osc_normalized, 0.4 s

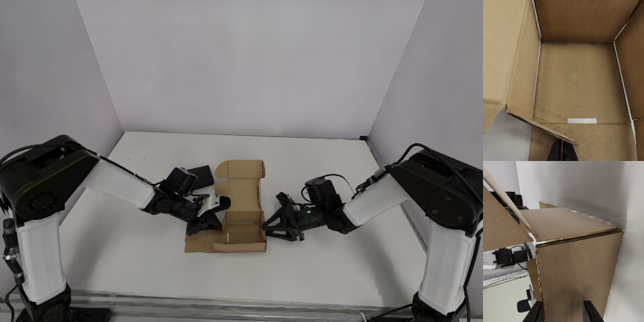R 245 -75 51, -4 91 -42, 1 -42 -91, 29. L 267 72 27, 3 -75 -67, -100 -7 3, 0. Camera -172 1 675, 75 1 -66, 2 -100 1

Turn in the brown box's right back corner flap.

[0.000, 0.000, 0.000, 0.000, 0.000, 0.000, 0.33, -0.011, -0.042, 0.000, -0.001, 0.006, -0.007, 1.00]
